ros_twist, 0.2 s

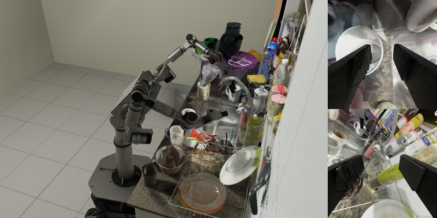R 724 -234 263, 59 77 -25, 65 -27 71, 65. L 809 341 114, 45 -2 -90, -14 -99 -5, 39. Base. Head -2 42. Camera 681 -1624 1236, -17 81 -56, 98 20 0

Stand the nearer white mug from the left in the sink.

right_twist: {linear: {x: 0.000, y: 0.000, z: 0.000}, angular: {x: 0.00, y: 0.00, z: 0.00}}
right_gripper: {position: 0.064}
left_twist: {linear: {x: 0.020, y: -0.003, z: -0.046}, angular: {x: 0.01, y: 0.00, z: -0.01}}
left_gripper: {position: 0.038}
cmd_vel: {linear: {x: 0.000, y: 0.000}, angular: {z: 0.00}}
head: {pan: 0.00, tilt: 0.00}
